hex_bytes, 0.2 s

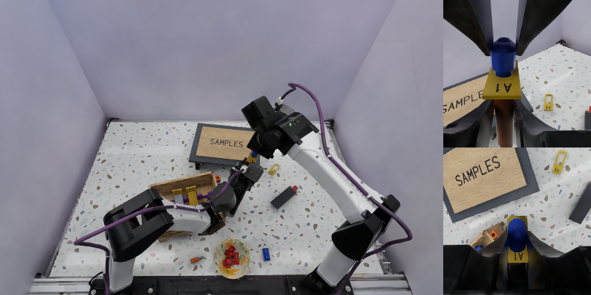R 128 588 468, 11 75 65, 87 24 -42, 21. L 106 656 459, 46 -16 88, 88 23 -41, 22. Camera 871, 2 78 62, 100 -2 0

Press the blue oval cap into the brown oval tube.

7DB80882E7EF7F17EFFFF8307FB80980181D7FCFFF
